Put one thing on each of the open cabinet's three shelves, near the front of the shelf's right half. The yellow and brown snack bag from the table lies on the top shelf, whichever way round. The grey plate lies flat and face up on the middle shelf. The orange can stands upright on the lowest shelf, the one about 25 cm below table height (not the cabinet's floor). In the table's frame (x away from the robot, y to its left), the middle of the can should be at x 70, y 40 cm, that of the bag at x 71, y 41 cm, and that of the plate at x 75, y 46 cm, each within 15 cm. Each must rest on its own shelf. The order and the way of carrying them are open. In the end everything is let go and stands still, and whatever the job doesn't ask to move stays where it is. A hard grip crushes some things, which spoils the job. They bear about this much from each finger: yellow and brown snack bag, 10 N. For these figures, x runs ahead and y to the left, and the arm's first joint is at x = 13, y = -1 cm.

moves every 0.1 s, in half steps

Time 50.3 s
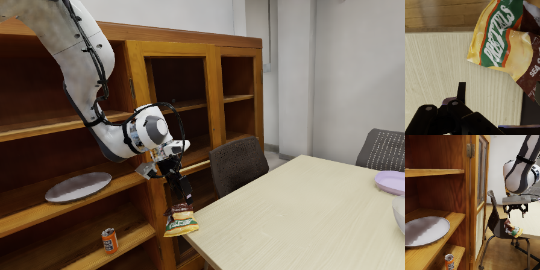C513 R475598404527596493447521582075e424455330

R433478478480464454500
R436476479478466454500
R439474483479466452500
R442474487480466450500
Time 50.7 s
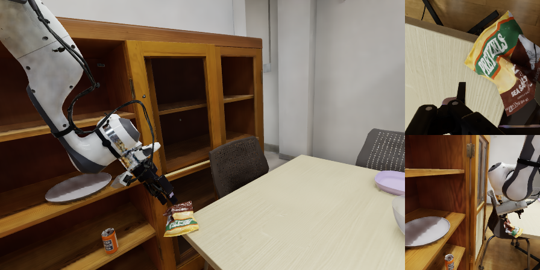C513 R461596401552585493438543566075e409454328

R445476490478466449500
R450482493478466446500
R456488498478466446500
R467498504477468444500
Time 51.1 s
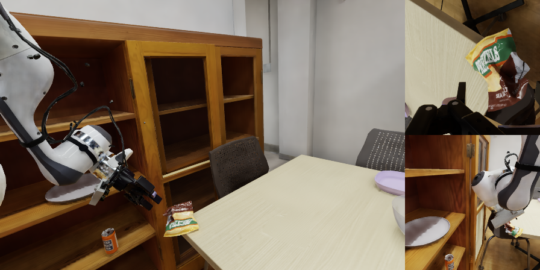C513 R450595398570571496439563548075e397457327

R476506508475470443500
R487518516474472440500
R491530522472474439500
R500544527470476438500
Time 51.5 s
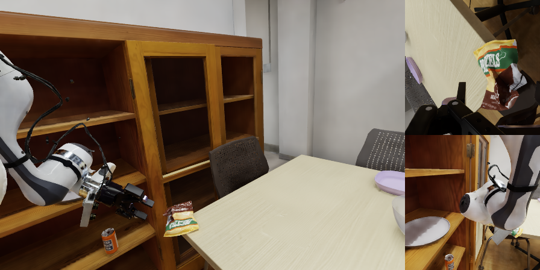C513 R446599396586552499451582531075e384466331

R505556530470478438500
R512562530470482440500
R515564532470484443500
R513550533475486452500
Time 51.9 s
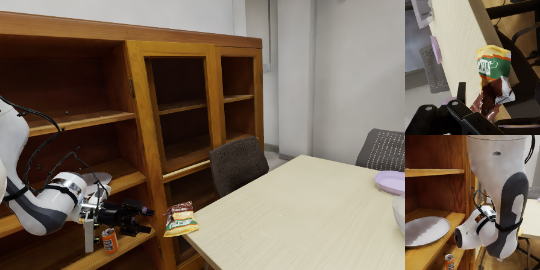C513 R447609396596529502471594516075e373484337

R511536532479490461500
R504514531485494472500
R499498529489496481500
R495486524493498487500
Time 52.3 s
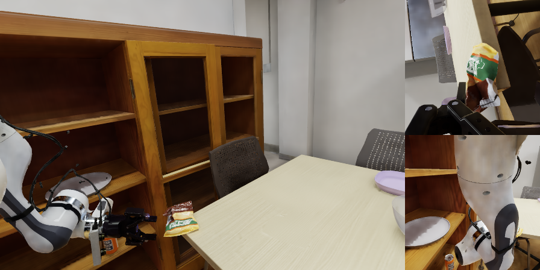C513 R449615397598519504481598509075e369496340

R493482519496500491500
R492480516495500493500
R493480514495500493500
R495484511496502494500
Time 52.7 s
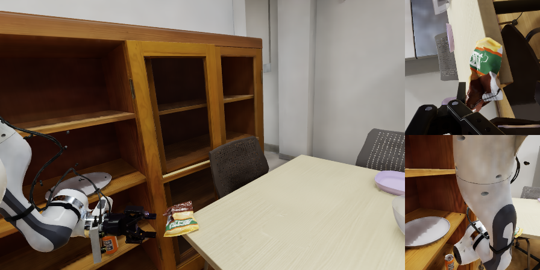C513 R449613399598517505483598508075e369497340

R497490505
hold
hold
R504504497
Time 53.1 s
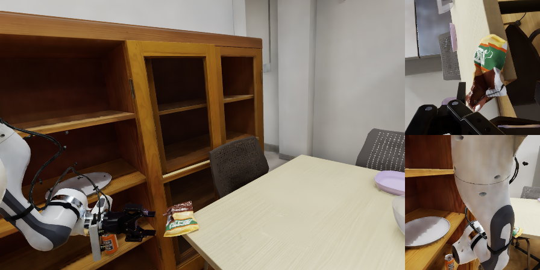C513 R448612400599516504484598507075e369497339

hold
hold
hold
hold
